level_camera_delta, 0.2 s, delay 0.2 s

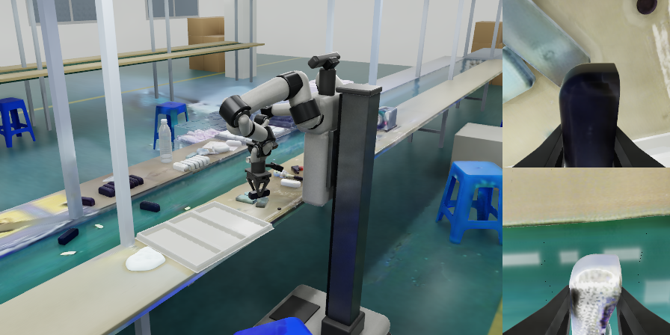R 32 743 2150, 1 100 0, -64 0 -77, 29. L 27 732 1718, 0 100 1, 52 0 -86, 29. Camera 807, 0 34 94, 100 0 0

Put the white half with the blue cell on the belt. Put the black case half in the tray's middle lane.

R476532517501499501471 L442496399499438501471
